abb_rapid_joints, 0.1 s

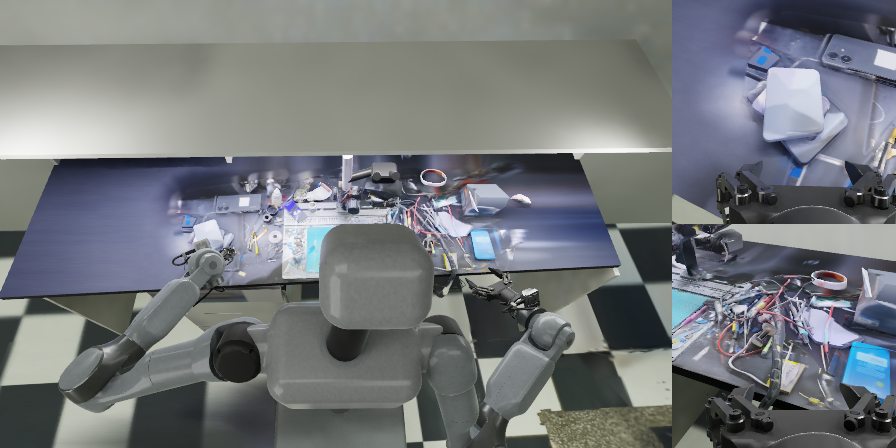R joints 83 -73 -85 116 5 -29 -79, 296 -452 97, 75 31 -58, 39 -92 2, 89. L joints 102 -15 -53 -128 -116 24 -63, 385 419 75, 52 23 -83, 42 -91 1, 89. Camera -167 16 1283, 48 0 -87, -1 -100 0
T_ROB_R: MoveAbsJ [82.6,-72.8,-85.2,116.3,5.1,-28.7,-78.7], vmax, fine, tool0;
T_ROB_R: g_MoveTo 89.4;
T_ROB_L: MoveAbsJ [102.5,-15.2,-53.3,-127.7,-115.7,23.8,-62.8], vmax, fine, tool0;
T_ROB_L: g_MoveTo 89.4;

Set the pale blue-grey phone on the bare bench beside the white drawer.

T_ROB_L: MoveAbsJ [99.1,-1.8,-44.4,-119.1,-119.9,15.6,-54.3], vmax, fine, tool0;
